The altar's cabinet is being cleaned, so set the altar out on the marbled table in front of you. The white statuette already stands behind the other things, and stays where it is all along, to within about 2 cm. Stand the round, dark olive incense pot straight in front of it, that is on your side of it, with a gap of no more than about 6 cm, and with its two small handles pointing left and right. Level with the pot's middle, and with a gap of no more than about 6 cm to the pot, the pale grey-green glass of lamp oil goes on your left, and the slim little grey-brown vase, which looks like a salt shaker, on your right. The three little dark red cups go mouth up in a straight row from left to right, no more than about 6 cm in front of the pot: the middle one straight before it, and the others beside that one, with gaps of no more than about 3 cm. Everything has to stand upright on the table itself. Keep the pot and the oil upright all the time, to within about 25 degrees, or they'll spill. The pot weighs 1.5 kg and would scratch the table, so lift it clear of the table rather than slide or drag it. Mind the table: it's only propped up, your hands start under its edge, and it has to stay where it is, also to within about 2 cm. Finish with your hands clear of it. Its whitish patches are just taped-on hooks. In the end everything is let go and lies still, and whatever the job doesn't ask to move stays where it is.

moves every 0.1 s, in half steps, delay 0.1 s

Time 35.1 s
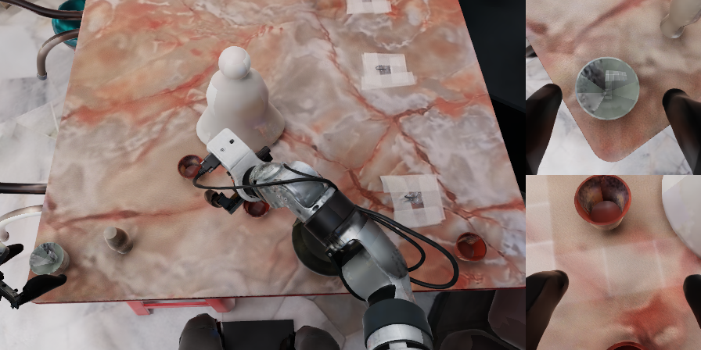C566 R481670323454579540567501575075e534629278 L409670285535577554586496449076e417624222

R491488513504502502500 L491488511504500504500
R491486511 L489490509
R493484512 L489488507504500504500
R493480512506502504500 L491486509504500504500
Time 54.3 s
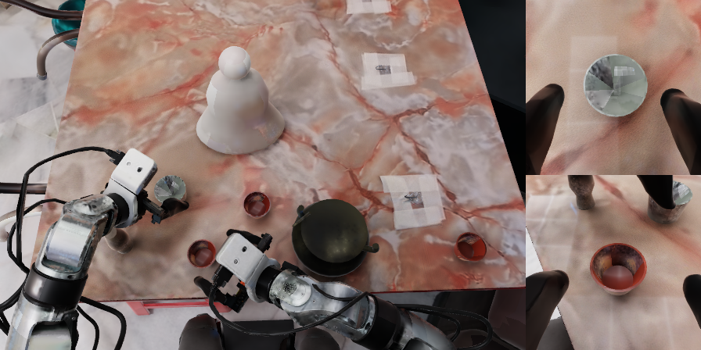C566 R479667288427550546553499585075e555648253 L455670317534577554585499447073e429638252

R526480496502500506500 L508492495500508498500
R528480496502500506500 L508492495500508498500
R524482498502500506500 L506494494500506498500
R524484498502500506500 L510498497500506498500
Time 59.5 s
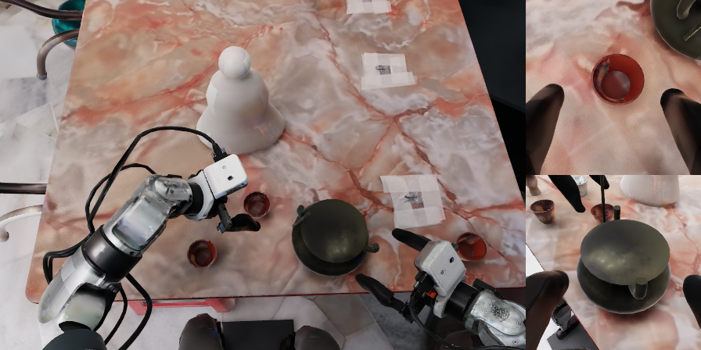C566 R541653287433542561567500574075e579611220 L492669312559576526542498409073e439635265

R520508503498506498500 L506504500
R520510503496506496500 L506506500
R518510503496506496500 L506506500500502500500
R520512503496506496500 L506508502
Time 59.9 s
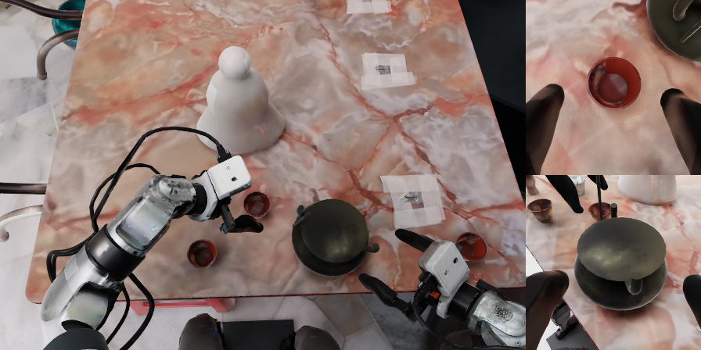C566 R542653287433542561568500574075e579612220 L493669312559577525541498409073e440635266

R520514503496506498500 L506508502
R520514503496506498500 L508508501
R520514503496506496500 L506510500498502502500
R518512501496504496500 L504508500
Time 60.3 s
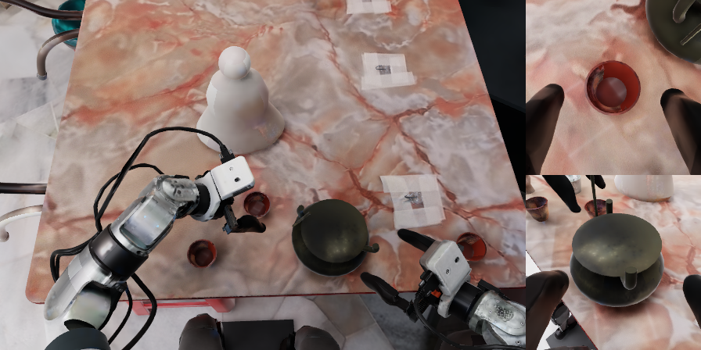C566 R543654288434543562569501572075e579612220 L494670312560576525540498409073e441635266

R516508501 L502506500
R514506501
R512506501
R512506501
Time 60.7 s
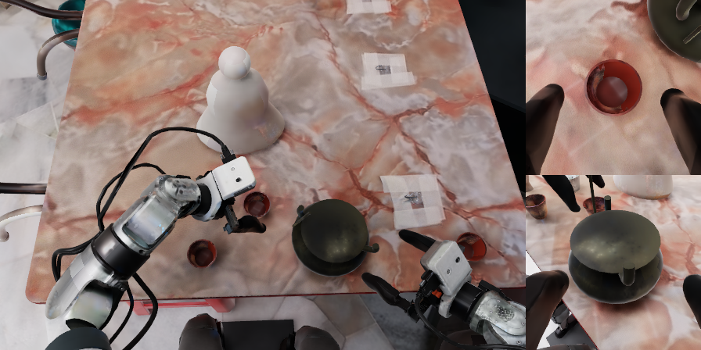C566 R544655288434543562569501572075e579612220 L494671312559577524540498409073e441635266

R512506501
R510504501
R506502502
hold
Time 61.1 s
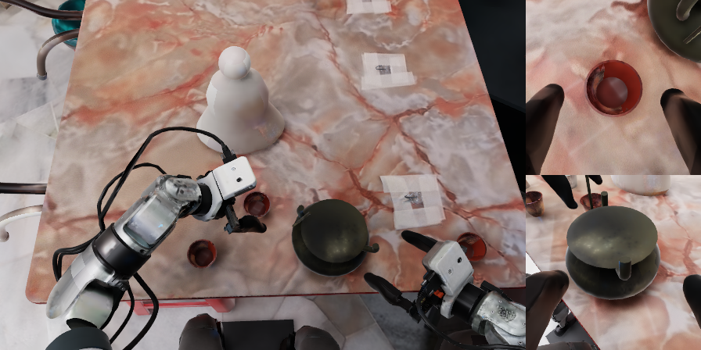C566 R545656288436544562570501572075e579612220 L494671312559577524540498409073e441635266

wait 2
L502506500
L506512502
L506516502
L504518502
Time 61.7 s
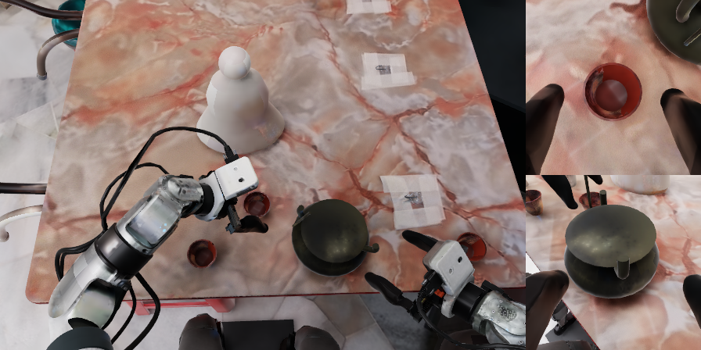C566 R545656288436545562570500572075e579612220 L495672312559577524539498408073e442636266

L502516500
L502516500
L500516500
L502516500
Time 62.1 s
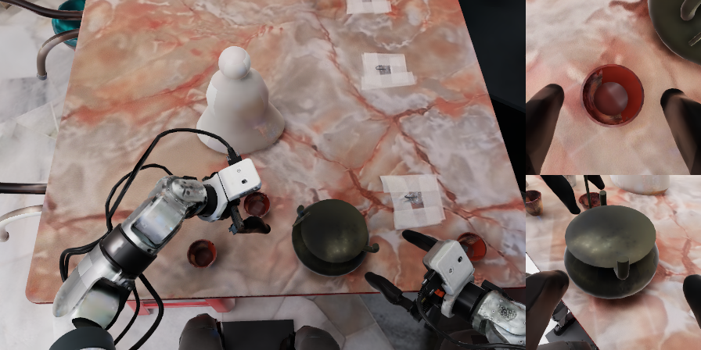C566 R545656288436545562570501572075e579612221 L496674313559577524539498408073e443636266

L500514500
L500512500
L500514500
L502514500
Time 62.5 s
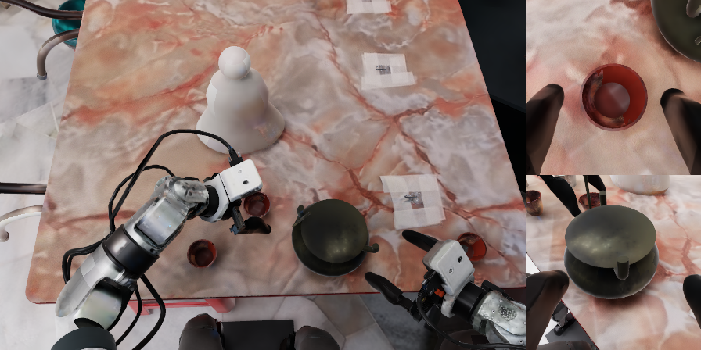C566 R545656288436545562570501572075e579612221 L497675313559577524539498408073e443637266

L502514500
L502514500
L502514498
L502514498
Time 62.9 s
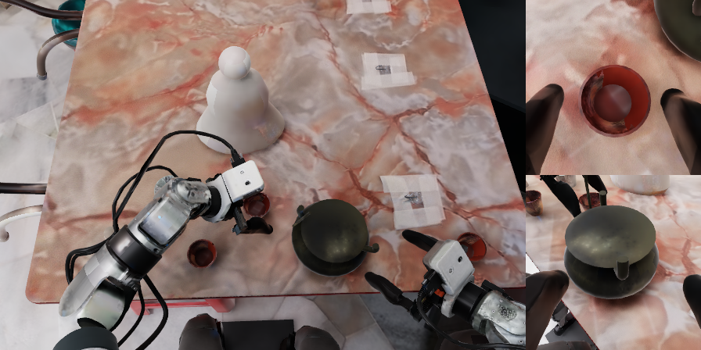C566 R545656288436545562570501572075e579612221 L497677313559577524540498408073e444638266

L502514500
L500512500
L498510498
L498506498
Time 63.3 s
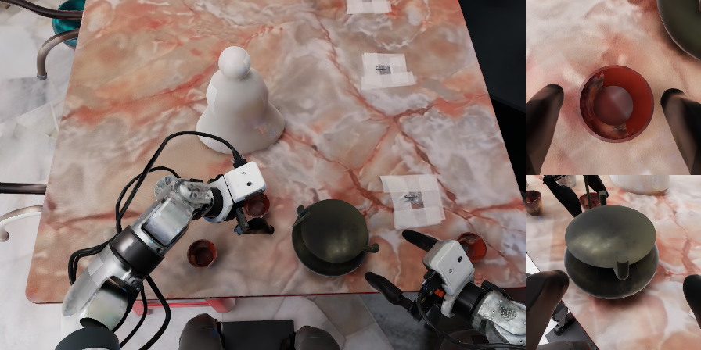C566 R545656288436545562570501572075e579612221 L498678314559577524540498408073e445638266

L498506498
L498504498
L498504498
L498504498
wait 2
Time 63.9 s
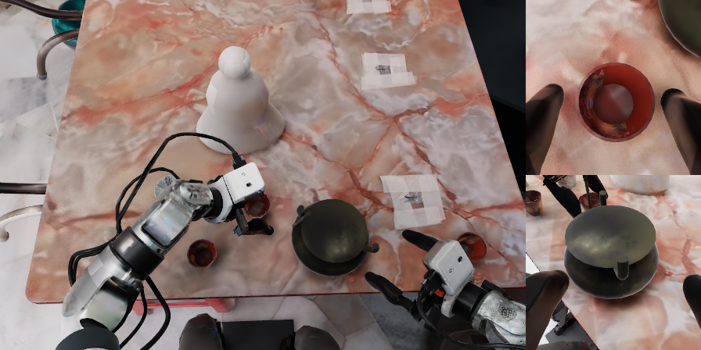C566 R545656288436545562570501572075e579612221 L497678313559577524540498408073e445638266

hold
hold
L500500500500500500460
L500500500500500500460
L500500500500500500471
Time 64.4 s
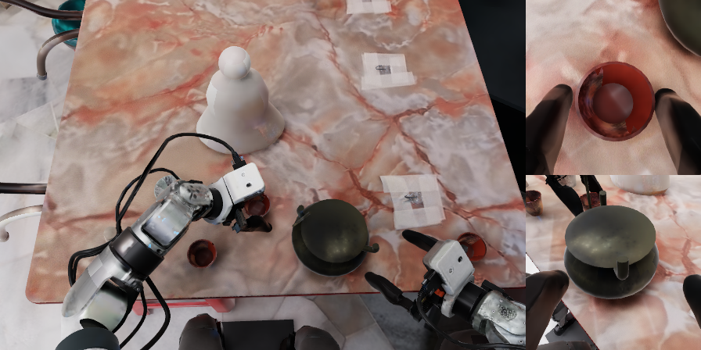C566 R545656288436545562570501571075e579612221 L497678313559577524540498408050e445638266

L500500498500500500483
L500500498500500500482
L500500500500500500483
hold
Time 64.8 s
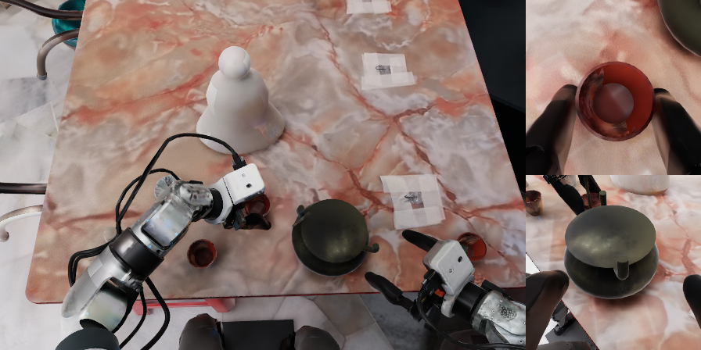C566 R545656288436545562570501571075e579612221 L497678313559577524540498408050e445638266

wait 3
L500488498
L500476496
L500474496
L504468498
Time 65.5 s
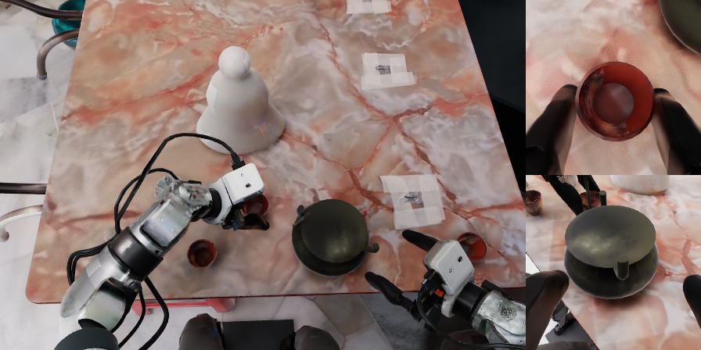C566 R545656288436545562570501571075e579612221 L496677313558578524540498409050e444638266

L504464496
L504468498
L504480498
L504490500
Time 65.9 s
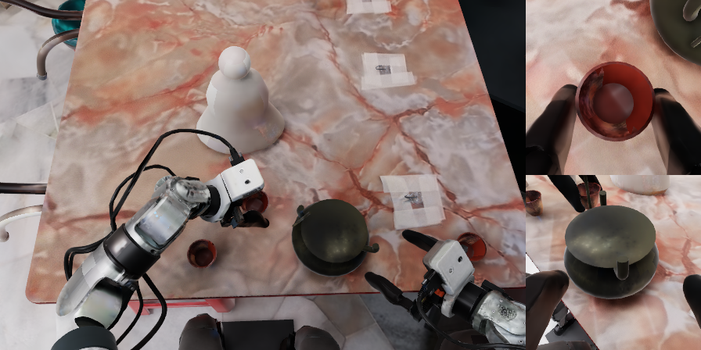C566 R545656288436545562570501571075e579612221 L496673312558578524541499409050e444637267

L504490502
L502492502
L502492502
L502492500
L504494500
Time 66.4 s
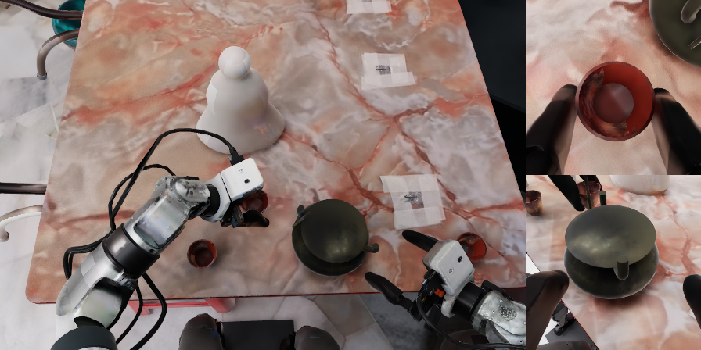C566 R545656288436545562570501571075e579612221 L497673313558578525541499409050e443636267

hold
hold
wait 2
L497496488500502500490
L493494478500506500490
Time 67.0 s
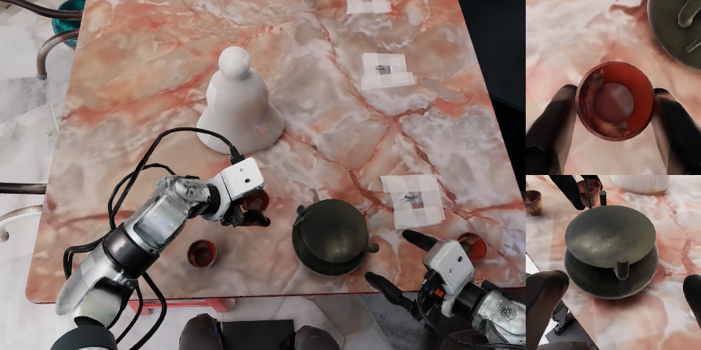C566 R545656288436545562570501571075e579612221 L497672312558577525540499408050e443636266

L492492469500508500490
L494496474498506500490
L494500472498506498490
L494504468498506500490
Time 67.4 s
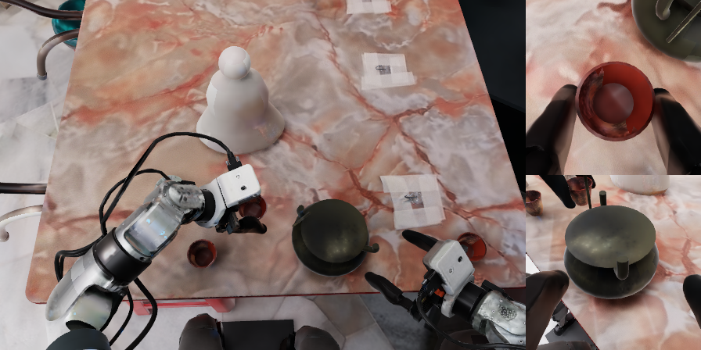C566 R545656288436545562570501571075e579612221 L496670308560577523536499407050e440636265

L492504463500508500490
L492504463500508500490
L490504465498508500490
L496504474498506500490
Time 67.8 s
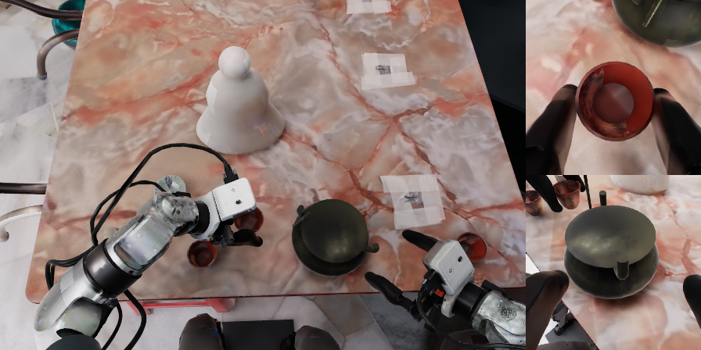C566 R545656288436545562570501571075e579612221 L494670302561577520532500405050e437637262

L496506476498506500490
L494510474
L492512473498506500490
L496510476
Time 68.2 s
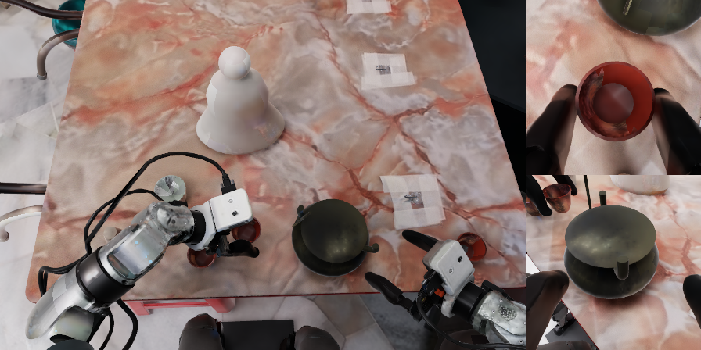C566 R545656288436545562570501571075e579612221 L493671298561577517528499404050e435637260

L495510478500506500490
L496510476
L495508484
L497510486
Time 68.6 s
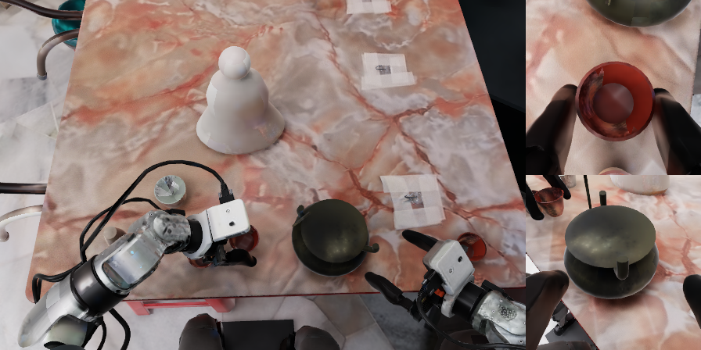C566 R545656288436545562570501571075e579612221 L493672295562577516525499403050e433638257

L497512488
L495516488498502500490
L495514490
L495516490
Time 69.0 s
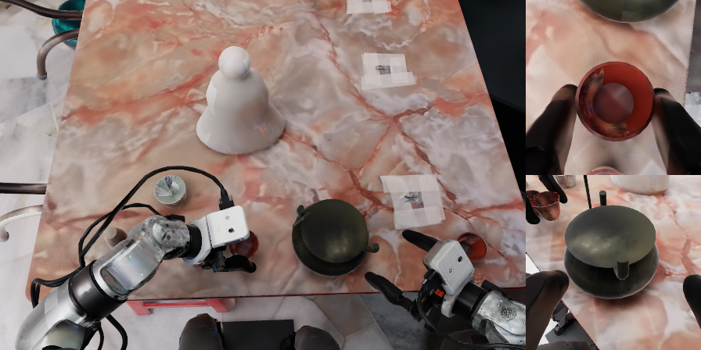C566 R545656288436545562570501571075e579612221 L493673293563576515524499403050e433639256

L495518488
L495514490
L495514492
L494516494
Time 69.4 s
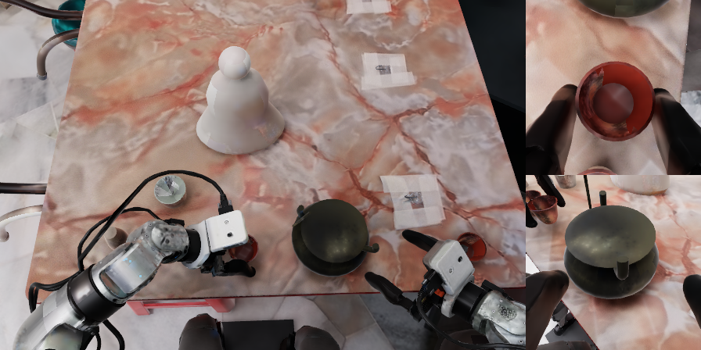C566 R545656288436545562570501571075e579612221 L492674292563576514524498403050e432639255

L494518496
L496518498
L494520498
L494520498
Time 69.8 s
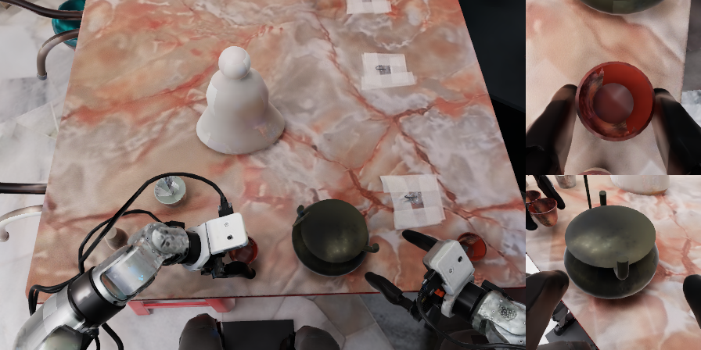C566 R545656288436545562570501571075e579612221 L492675291563576514524498403050e432639254

L496520496
L494518498
L496516498
L496512498
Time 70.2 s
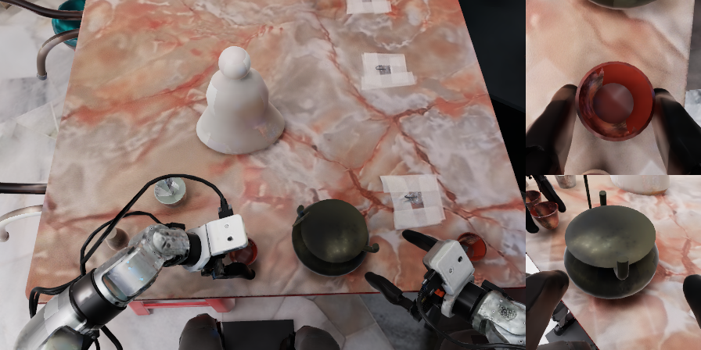C566 R545656288436545562570501571075e579612221 L492677291563576514524498403050e432640254

L496512498
L496510496
L496510496
L496506498
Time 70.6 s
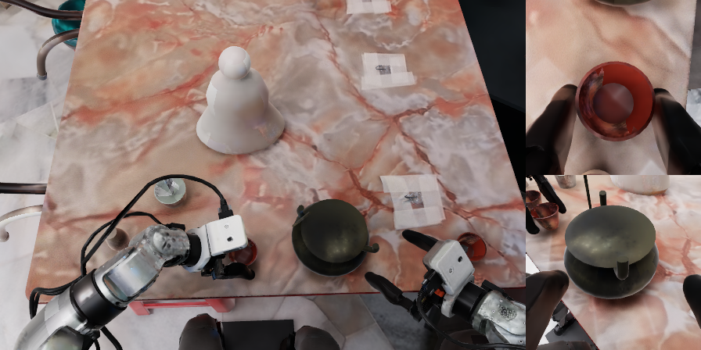C566 R545656288436545562570501571075e579612221 L492678291563576514524498403050e432640254

L498504498
hold
hold
hold
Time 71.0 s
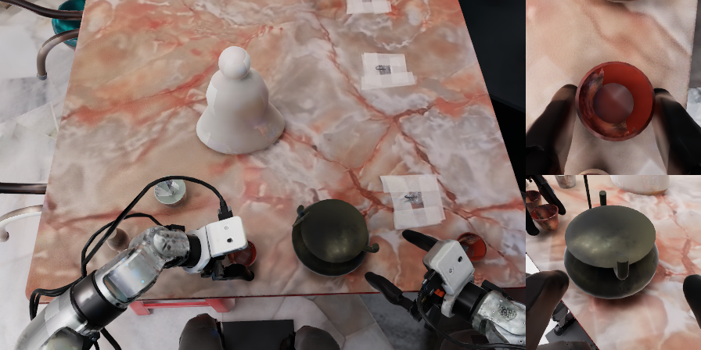C566 R545656288436545562570501571075e579612221 L492678291563577514524498403050e432640253

hold
L500500500500502500527
L500500500500502500527
L500500500500500500519
hold
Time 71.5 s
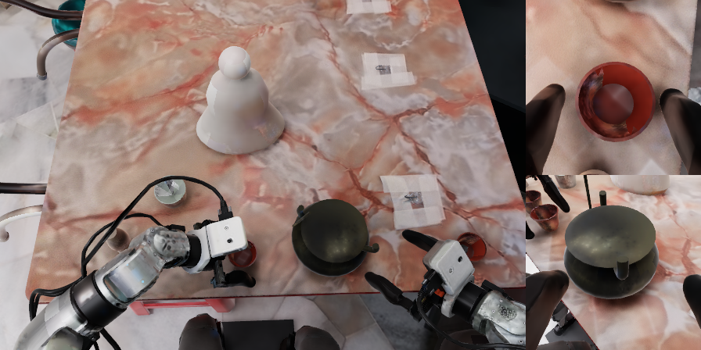C566 R545656288436545562570501571075e579612221 L492678291563577514524498403073e432640253

hold
hold
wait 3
L496488500
L492478497
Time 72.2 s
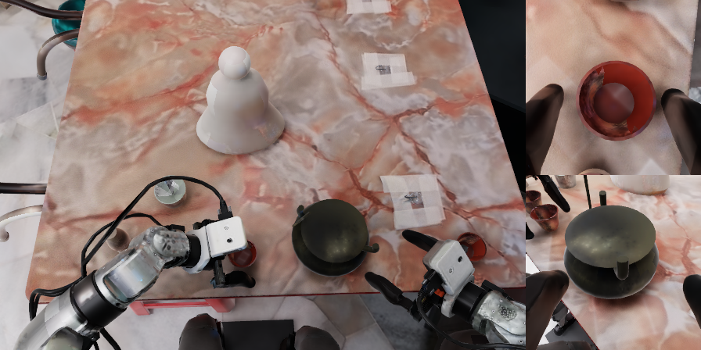C566 R545656288436545562570501571075e579612221 L491678291562577515524499403073e431640253

L490472497
L492468495
L490468495
L490468495
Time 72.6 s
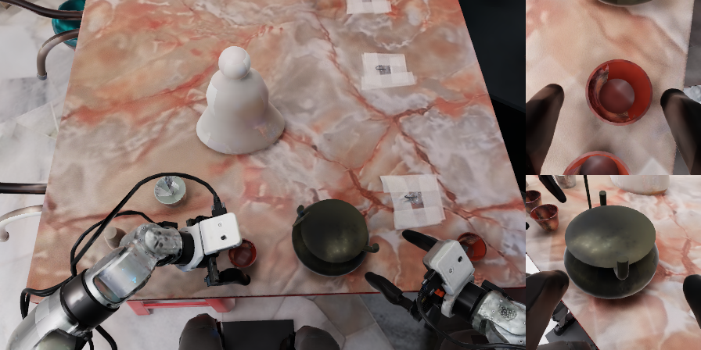C566 R545656288436545562570501571075e579612221 L489673291562577516525500403073e430638253

L490466495
L494476498
L500478502498506496500
L505476510499510492500
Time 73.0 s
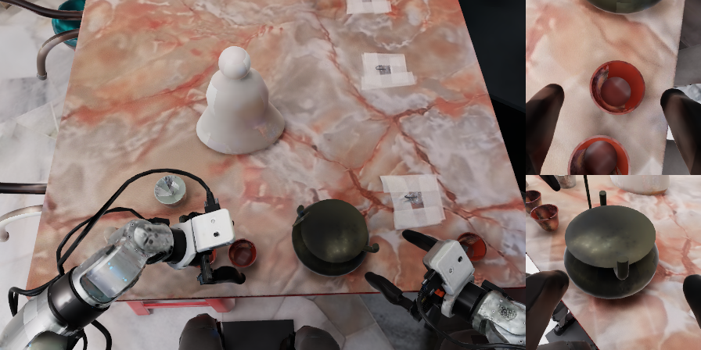C566 R545656288436545562570501571075e579612221 L488668291563577514524499403073e429635254

L507472516501510490500
L507476514501508492500
L509478515501508492500
L513480519499510490500
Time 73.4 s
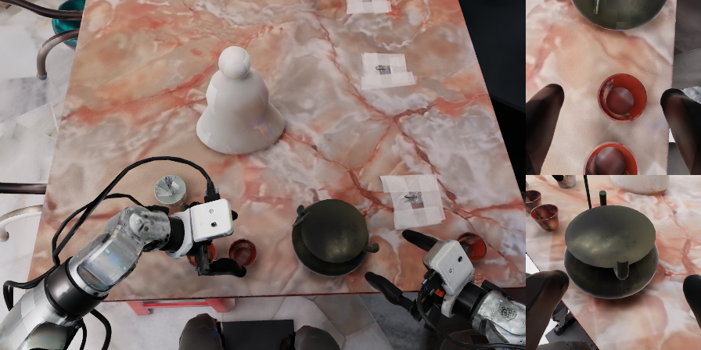C566 R545656288436545562570501571075e579612221 L489664294567573512518499402073e429634256

L517482521499512488500
L517482521499512488500
L513486519501510492500
L513486521501510492500
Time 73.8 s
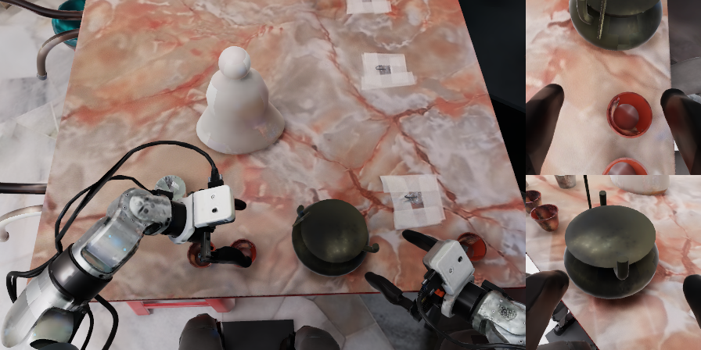C566 R545656288436545562570501571075e579612221 L493660297573568506511497401073e431633259

L515486521501510490500
L517486523501512488500
L517486523501512488500
L515486523501510490500
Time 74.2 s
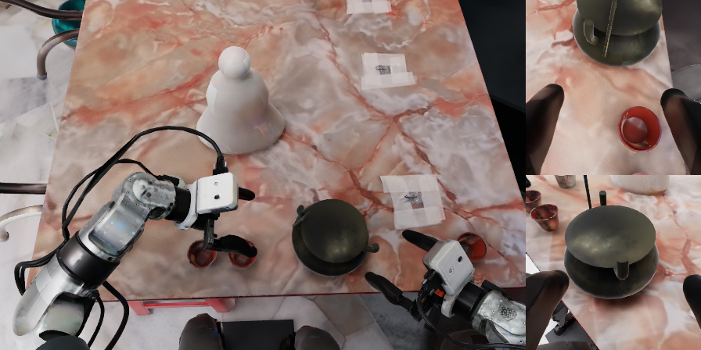C566 R545656288436545562570501571075e579612221 L496658300578563501503497400073e434632263

L515488521501508492500
L517488519501508492500
L517490517501508492500
L513490517501508492500
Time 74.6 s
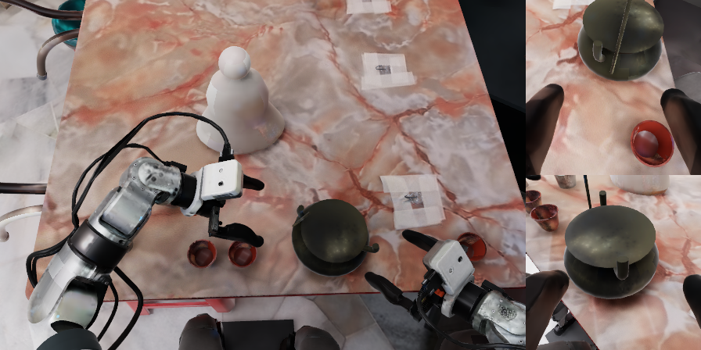C566 R545656288436545562570501571075e579612221 L499656304581558497498497400073e438632266

L511492515503508492500
L509494511502506494500
L509494509500506496500
L511492509500506496500
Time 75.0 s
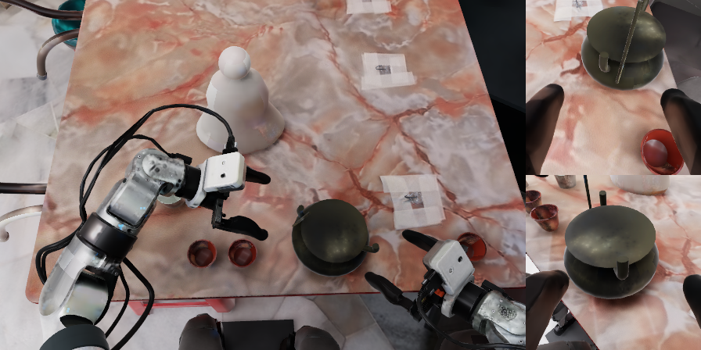C566 R545656288436545562570501571075e579612221 L501655306583555494495497400073e441632268

L511494509500504496500
L511496509502504496500
L510494507
L510494507502504496500
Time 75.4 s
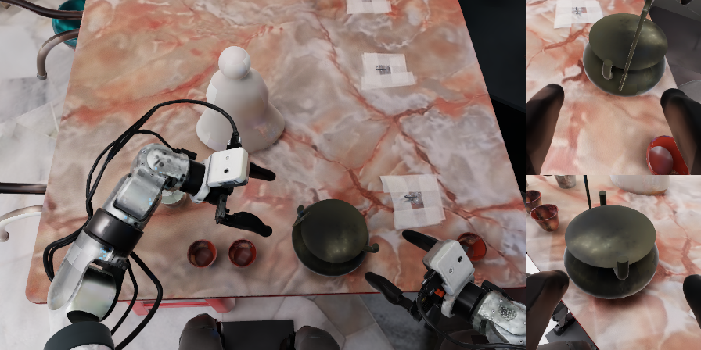C566 R545656288436545562570501571075e579612221 L503655307585553493493498400073e443632269

L510494507
L510494507500504498500
L508496505500504498500
L510498503
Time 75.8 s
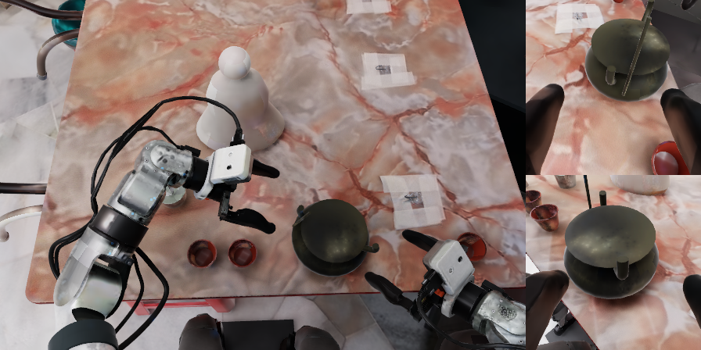C566 R545656288436545562570501571075e579612221 L504654308585551491491497400073e444631270

L510500503502504498500e505488508
L512500503e505486508
L514498503500504496500
L514496503
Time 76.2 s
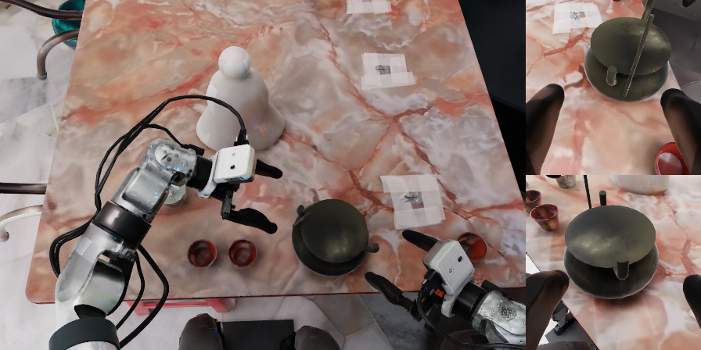C566 R545656288436545562570501571075e579612221 L505656308585552490489498401073e445631271

L512496503500504496500
L508494501
L506494502
L504492500
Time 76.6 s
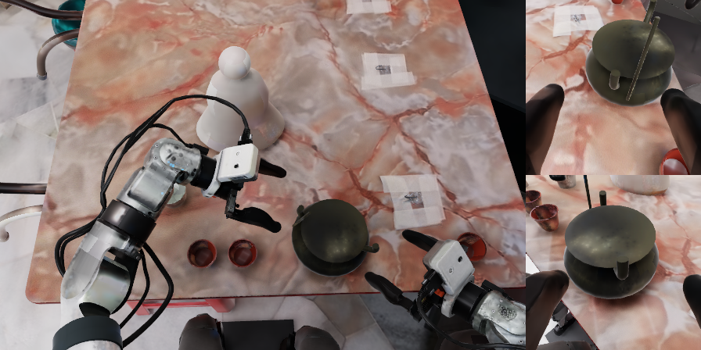C566 R545656288436545562570501571075e579612221 L506656309586551489489498401073e447631271

L504492500
L504492500
L504494500
L504494498
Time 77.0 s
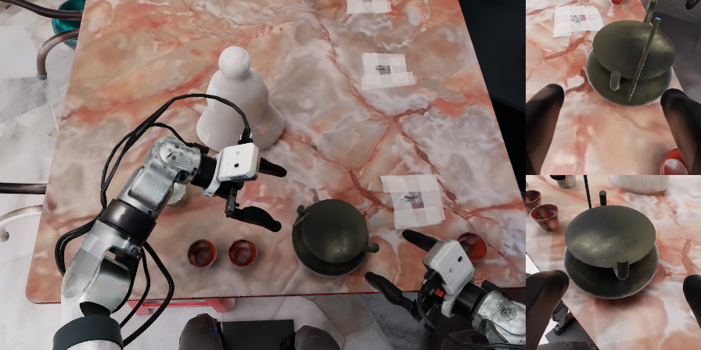C566 R545656288436545562570501571075e579612221 L506655309586551489489498401073e447630272

hold
hold
hold
hold
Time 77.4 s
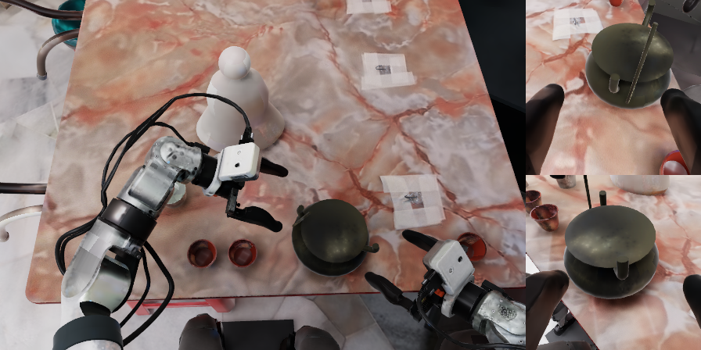C566 R545656288436545562570501571075e579612221 L507655308586550489488498401073e447630272

hold
R496504502500500500460 L504504500500500500460
R494510506500500500460 L508506501500498500460
R492514505500500500469 L508508501500498500460
R494518504498500500488 L508510499500500500474
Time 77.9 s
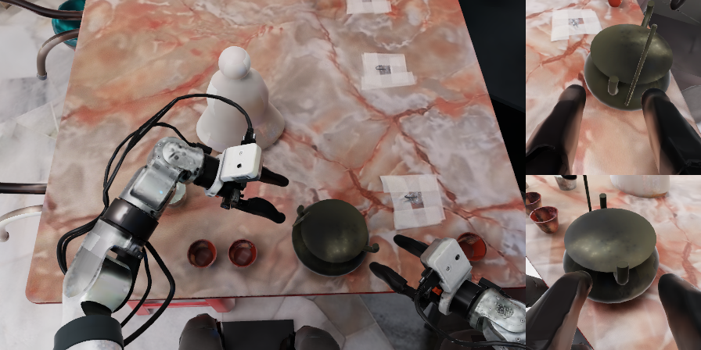C566 R544656289435543563569500572034e579613222 L508655308586550489488498401029e447630272

R494518504 L508512497500500500487
R496516504 L506514498500500500495
R496514502 L504514500
R496514502 L504512500
